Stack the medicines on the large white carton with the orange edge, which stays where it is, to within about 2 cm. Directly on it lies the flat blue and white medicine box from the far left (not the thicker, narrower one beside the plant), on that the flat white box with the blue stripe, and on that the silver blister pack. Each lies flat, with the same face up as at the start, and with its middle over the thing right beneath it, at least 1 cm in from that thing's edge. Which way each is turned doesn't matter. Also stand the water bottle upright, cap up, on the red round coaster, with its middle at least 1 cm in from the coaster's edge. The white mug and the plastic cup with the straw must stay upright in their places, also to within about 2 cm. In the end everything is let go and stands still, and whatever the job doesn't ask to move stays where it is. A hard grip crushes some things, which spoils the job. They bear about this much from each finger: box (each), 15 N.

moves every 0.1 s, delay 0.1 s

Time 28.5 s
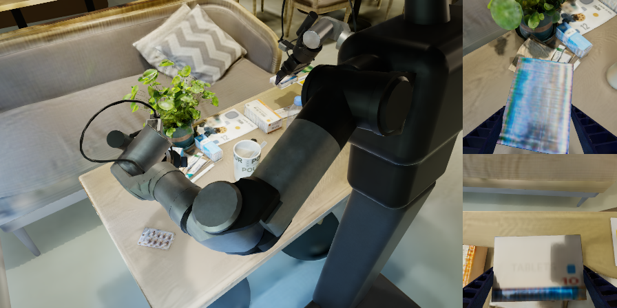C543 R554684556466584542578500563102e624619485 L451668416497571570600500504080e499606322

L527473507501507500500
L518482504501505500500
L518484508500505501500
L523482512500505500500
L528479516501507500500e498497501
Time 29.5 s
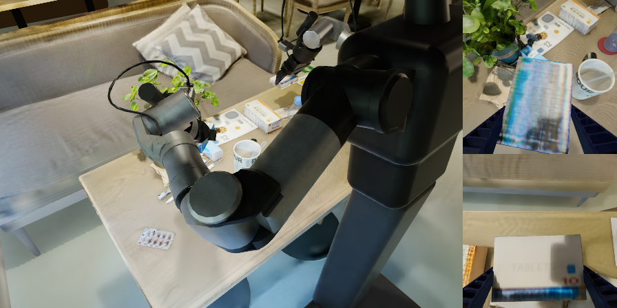C543 R554684556466584542578500563102e624619485 L473651427509571570599500488080e497600321

L516493521
L517495527500501500500
L522493532501503500500
L515495522
L515497522
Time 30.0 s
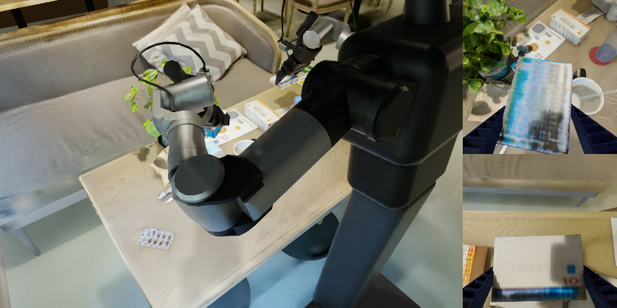C543 R554684556466584542578500563102e624619485 L482648439511571569599500484080e491599329

L517499528
L522498533501502500500
L516499523e496514521
L515501523e498516522
L517503528
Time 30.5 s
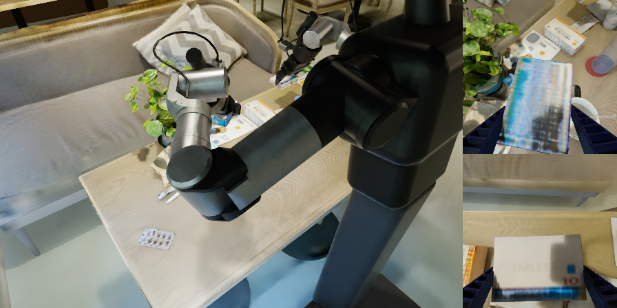C543 R554684556466584542578500563102e624619485 L490649451512571569599500483080e488604340

L520503533501502500500
L514502522
L513504522
L515508527
L520509532
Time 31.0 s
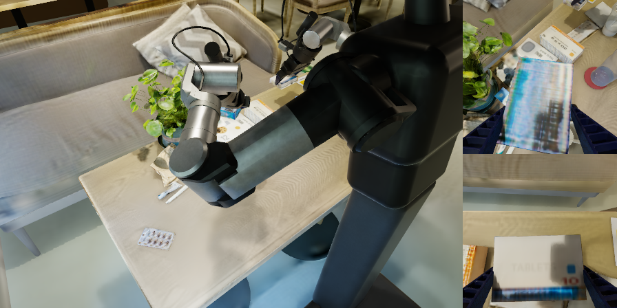C543 R554684556466584542578500563102e624619485 L497651464512571569598501482080e487610352

L513506522
L513507521
L514511526
L519514530
L512509520
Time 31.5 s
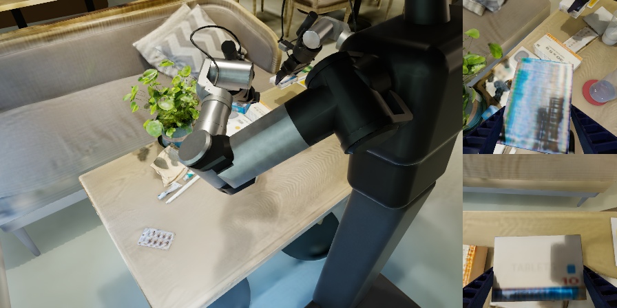C543 R554684556466584542578500563102e624619485 L505656477512571570598501482080e490617366

L512511520e512512520
L513515525e515515524
L518518528
L511511520
L511513519
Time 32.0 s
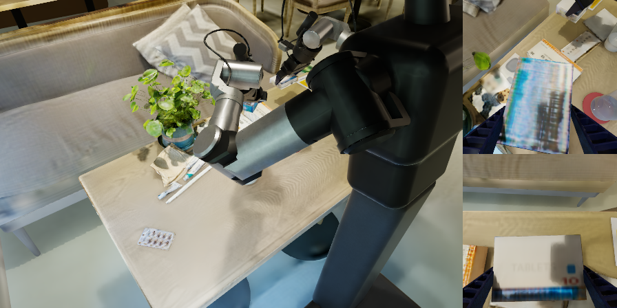C543 R554684556466584542578500563102e624619485 L512663488513571569598500482080e496623378

L512517524
L517521527500499499500
L510513519
L511514518
L512517524
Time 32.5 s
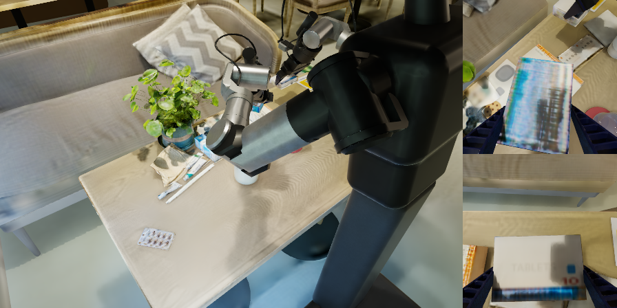C543 R554684556466584542578500563102e624619485 L517671499512571570599500483080e502625387

L517521527
L510515518
L510515518
L512518523500499501500
L515519525
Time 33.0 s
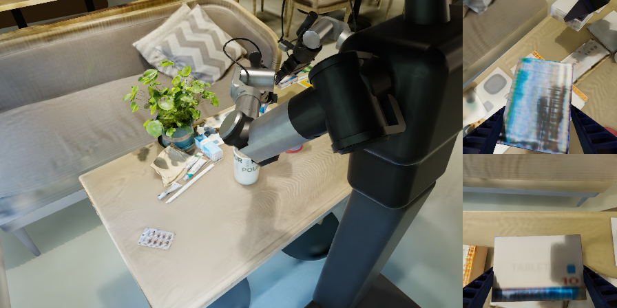C543 R554684556466584542578500563102e624619485 L523680510512571570599500484080e510626396

L510515518
L505515511
L503517508
L504517506
L504513505e502494509
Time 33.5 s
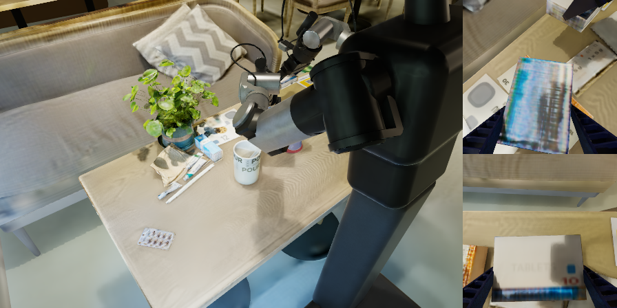C543 R554684556466584542578500563102e624619485 L527688517511571570599500484080e517625405

L503510505e500493508
L500507504
L501506503
L504505503
L503505503
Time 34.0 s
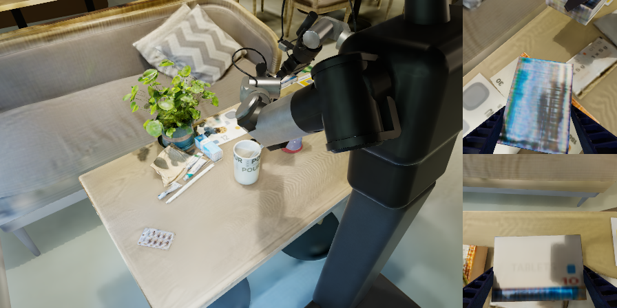C543 R554684556466584542578500563102e624619485 L528693519511571570599500484080e518623408

L503505503
L502505504e500493507
L502503503e498494505
hold
hold
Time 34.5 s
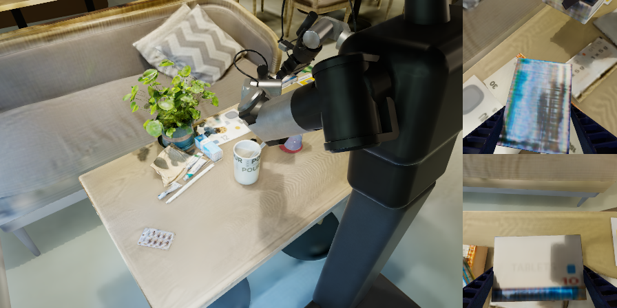C543 R554684556466584542578500563102e624619485 L530695520511571570599500484079e519622410

hold
L499500499500499500514
L499500499500499500510
L501500500500500500505
hold
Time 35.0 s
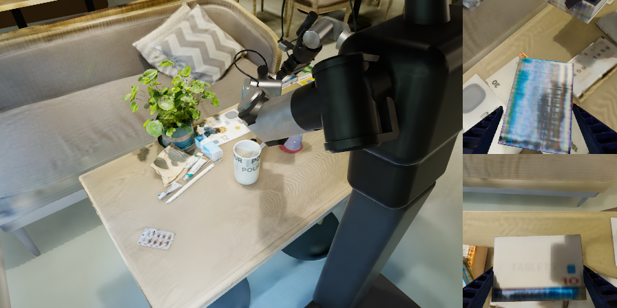C543 R554684556466584542578500563102e624619485 L529695520511571570599500485089e519622410

hold
hold
L501490500
L501482500
L495474494501498500506
L490470488500496500506
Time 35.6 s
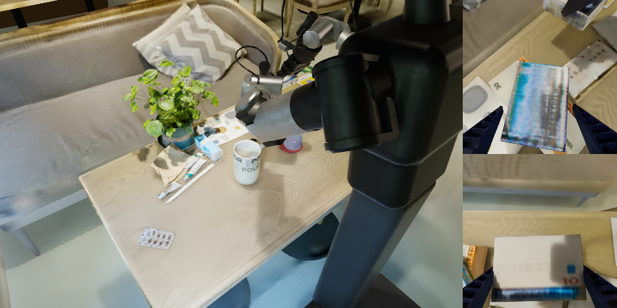C543 R554684556466584542578500563102e624619485 L529690519510571570599500485090e517622408

L490472487501496500500
L490473486501495500500
L487475481500494499500e480499481
L485472480501493500500
L489481486501496500500
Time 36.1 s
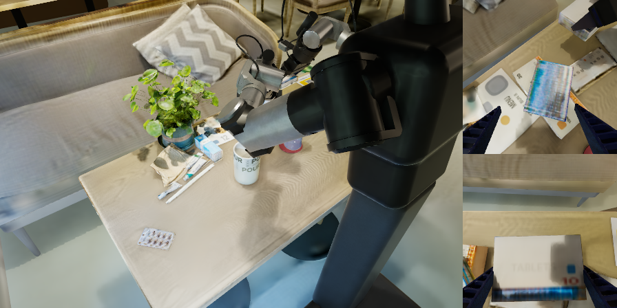C543 R554684556466584542578500563102e624619485 L523677511503571570600500495095e507622399

L491481486501496500500
L485478482500494500500
L484473480501493500500
L489481486501495500500
L489484484501495500500
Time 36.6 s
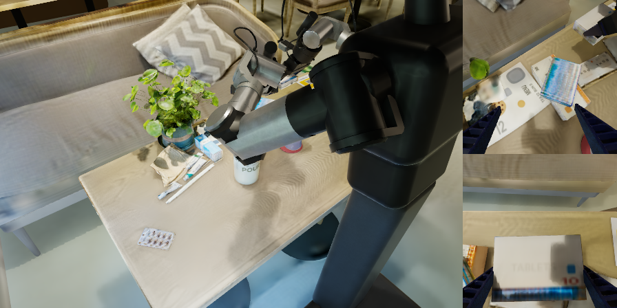C543 R554684556466584542578500563102e624619485 L516666502496570571600500505095e501621392

L484482478500493500500
L480479475501491500500
L488485484501494500500e497504487
L487490481500494500500e499505486
L483489476501492500500
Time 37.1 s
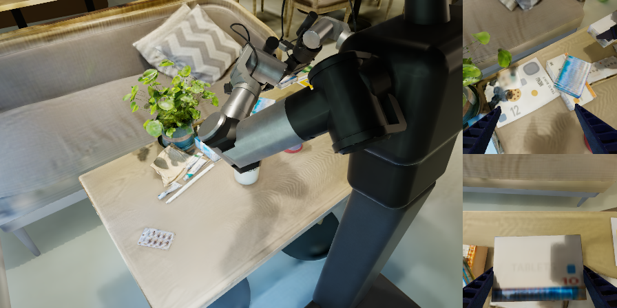C543 R554684556466584542578500563102e624619485 L510659493488570570599500516095e497621385

L478487472501490500500
L486491480500494500500
L485492480501494500496
L482494474501491500500
L478494469500490501500
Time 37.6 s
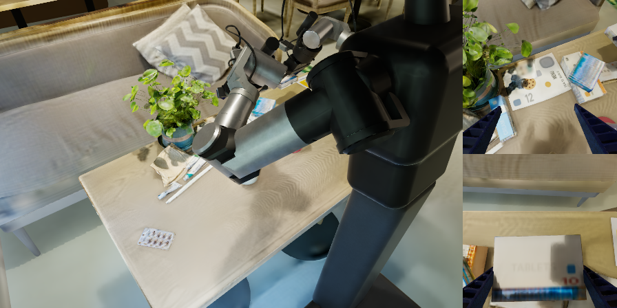C543 R554684556466584542578500563102e624619485 L501654481479570569596500530093e495622376

L486495479500493500500
L484497479501493500500e502504483
L481498473501491500500e503505478
L478499468500489500500
L485498479500493500500
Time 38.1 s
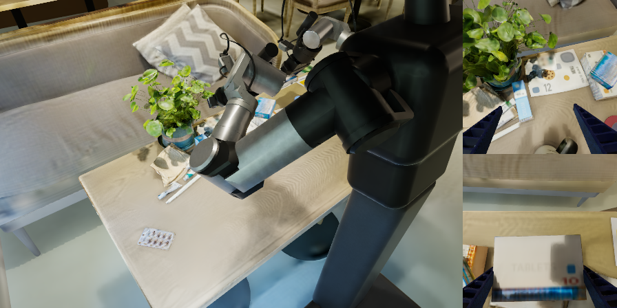C543 R554684556466584542578500563102e624619485 L492652467469569565590500544092e494623366

L485501479500493501500
L481502473501491500500
L479503468500490500500
L485501478500493501500
L486503478500493501500
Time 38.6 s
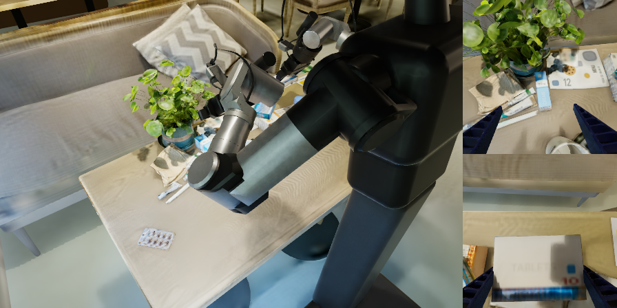C543 R554684556466584542578500563102e624619485 L484653455459569560583500556092e495622355

L482506473501491500500
L479508468500490500500
L486505478500493500500
L487506479500493500495e510504482
L484508474501492500495e514504477
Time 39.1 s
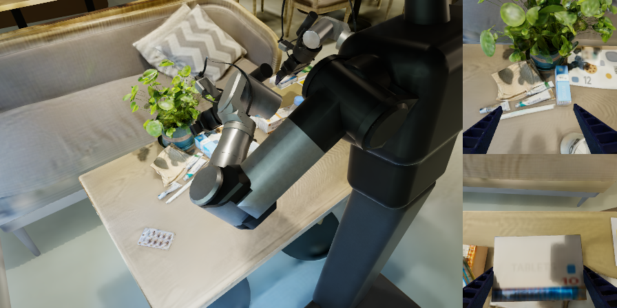C543 R554684556466584542578500563102e624619485 L476656443451569554574500567091e497622345

L482512468500491500500
L487508478500493501500
L487509478500493501500
L485512475501492500500
L483516469500491500500
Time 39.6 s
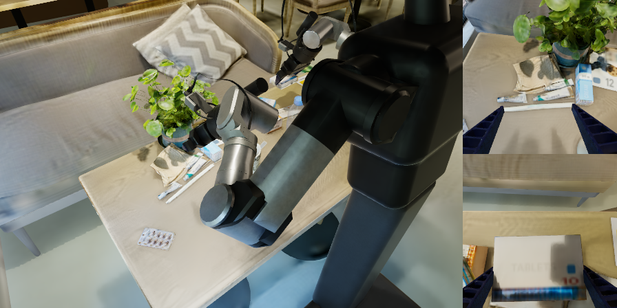C543 R554684556466584542578500563102e624620485 L469661431444568548565500576087e503622335

L487511478500493500500
R497500495 L488513478499493500500
R493500489 L485515474500492501500
R491500486 L484520469500491500500
R495500491 L489514478500494500500
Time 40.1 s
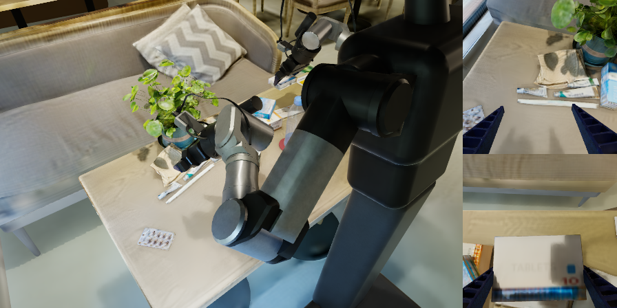C543 R552683553466584542578500563102e623620484 L462668418438568540554500584087e509621326

R491500486 L489514479500494500500e515504491
R487500479 L487518475500492500500e518506491
R481500472 L485523469499491500500
R488500482 L490515479500494500500
R488500482 L490516479500494500495
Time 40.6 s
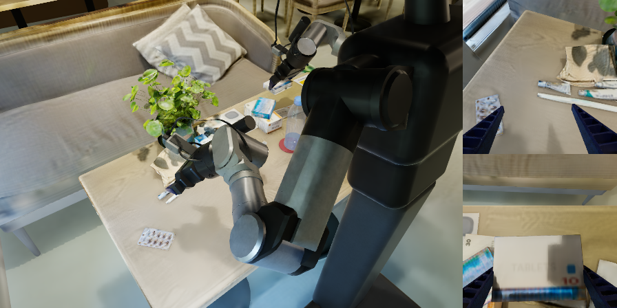C543 R546683544466584542578500563102e621623481 L457676406434568532544500590087e516622321

R487499479 L488519476500492501495
R482499473 L487524470499491500500
R488499482 L491517480500494500500
R489500482 L490517480500494500500
R487500478 L489521477500493500500
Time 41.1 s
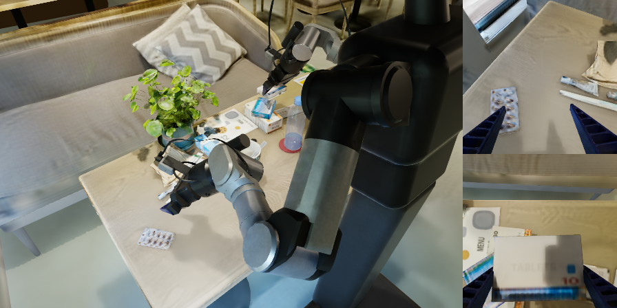C543 R539682534466584542578500563102e618626477 L452685396430567525533500594083e521624319

R482500474 L488524472499492500500
R488500482 L491517479499495500500
R492505489 L493514483500496500500
R494509493 L493513485500495501500e510506502
R496512493 L494514485499495500500e510507503
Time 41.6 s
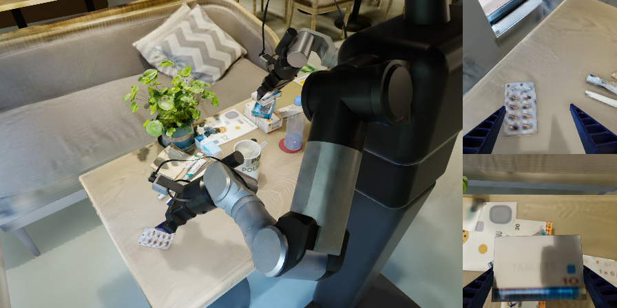C543 R533683525466584542577500563102e615627474 L447694387428567518524500597083e525625319

R498511495e502499502 L495510488500497500500
R499509496e503497504 L494506491
R499505498 L496506492500498500500
R499504498 L497506492
R498504499 L497504494500498501500
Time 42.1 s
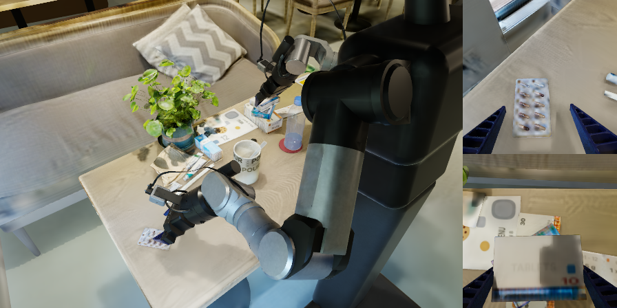C543 R531687522466584542577500563102e614627474 L446699382428567515520500598083e528627319

R499504499 L496503495
R499504498 L497505495500498500500
R499504498e502497504 L497504495
R500504499e502496506 L497502497
R501501502 L498500499
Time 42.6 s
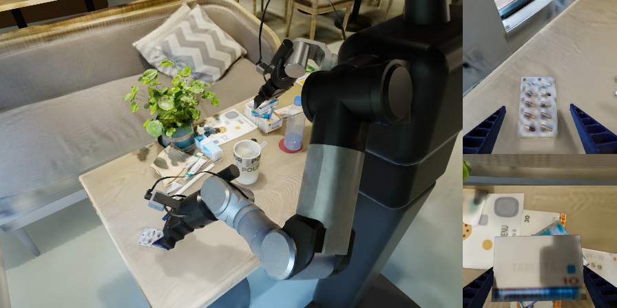C543 R530689521466584542578500563102e614627474 L445701380427567513518500598083e529628320

hold
hold
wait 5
L499501500
L498503500
L498504501500501500495
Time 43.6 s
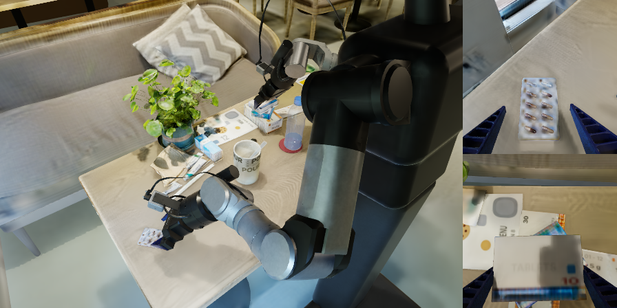C543 R530689521466584542577500563102e614627475 L444701379427567513518500598083e529628320

L498506501500501500495
L498506501
L499506501500502500500
L499507501
L500507500
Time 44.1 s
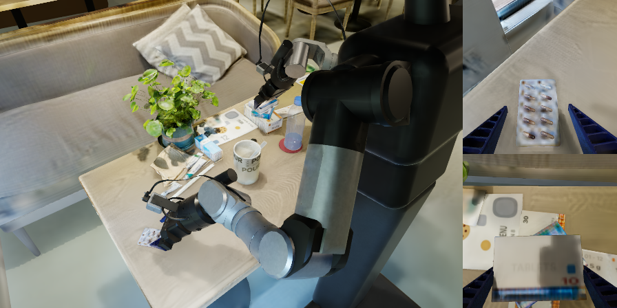C543 R530689521466584542577500563102e614627475 L443704380427566515520500598079e528628321

L500506500
L501507502
L500507501500501499500
L501507501
L500507500
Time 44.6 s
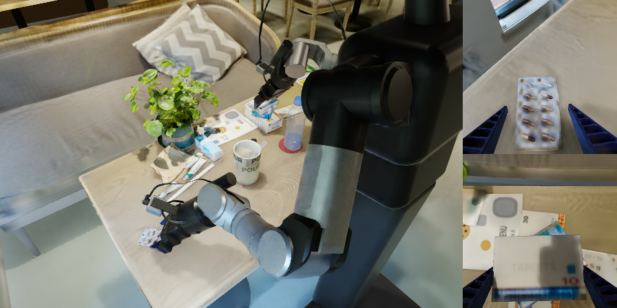C543 R530689521466584542577500563102e614627475 L442707380427567515520500598079e528629322

L501507500
L502505500
L502504500
L501504501
L501504501
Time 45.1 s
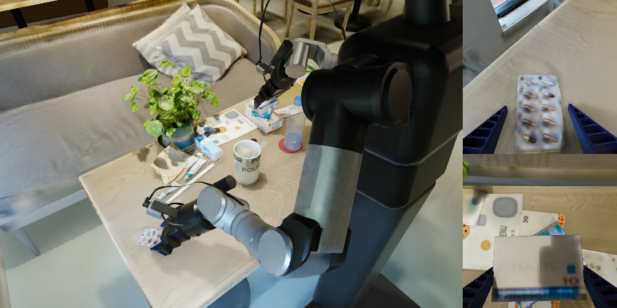C543 R530689521466584542577500563102e614627475 L442709380427567515520500598079e528630323

L501503501
L501503501
L501503501
L502504501
L502504500
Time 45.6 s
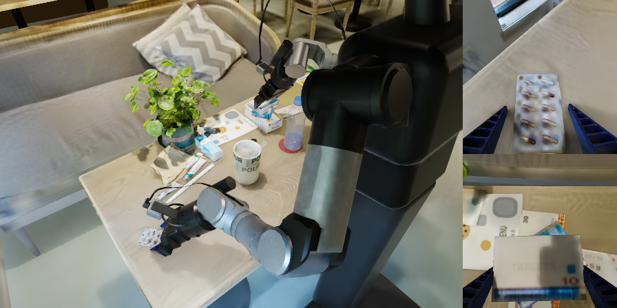C543 R530689521466584542577500563102e614627475 L442710380427567515520500598079e528630323

L501504500
L500500500
L500500500
hold
hold
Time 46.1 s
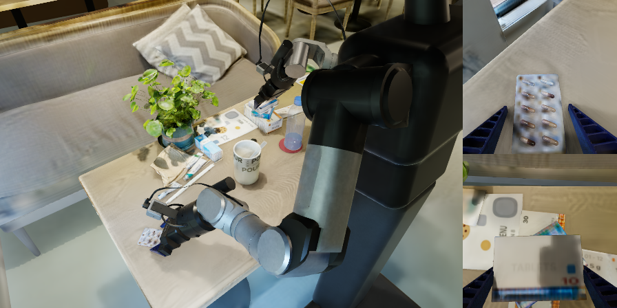C543 R530689521466584542577500563102e614627475 L442710380427567516520500598079e528630323

L500502500
L500503500499501501500
R500500500500500500514 L501503500499501501495
L502503500500500500495
L502503499500500499495
L502503499500500499495
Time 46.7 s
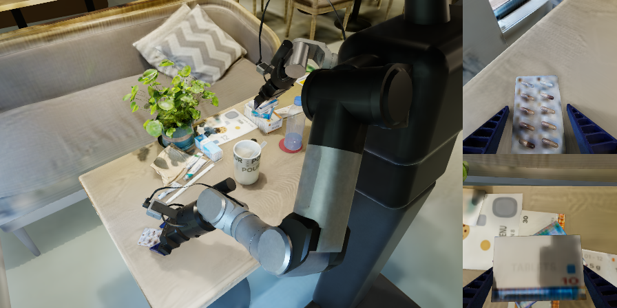C543 R530689521466584542578500563103e614627475 L441710380426566516521500598074e528631324

L502503499500500499495
L503503499500500499495
L503503499500500499495
L503503500500500499495
L503503500500500499495
